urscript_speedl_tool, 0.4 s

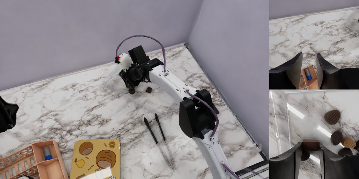R -27 726 489, -53 78 33, 57 3 82, 32. L -350 429 208, -13 42 90, 99 -1 15, 30. Camera 765, 0 85 53, 100 0 0

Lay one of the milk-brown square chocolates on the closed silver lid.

speedl(in_tool([0.023, -0.131, -0.048, 0.09, 0.03, -0.11]), a=5) # right
rq_move(194) # right
speedl(in_tool([0.000, 0.000, 0.000, 0.00, 0.00, 0.00]), a=5) # left
rq_move(167) # left
